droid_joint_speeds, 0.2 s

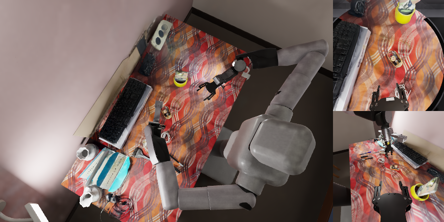R joints 51 101 -81 -126 61 -1 27, 328 -180 197, 41 74 -53, 87 -49 -1, 62. L joints -78 33 95 -80 -41 57 -41, 485 100 72, 8 -18 -98, -94 -35 -1, 60. Camera 369 198 1252, 9 -17 -98, -88 -47 0

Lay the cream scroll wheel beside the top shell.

[0.00, 0.00, 0.00, 0.00, 0.00, 0.00, 0.00, 0.11, -0.28, -0.74, 0.43, 0.54, 0.31, -0.54, -0.62, 0.14]
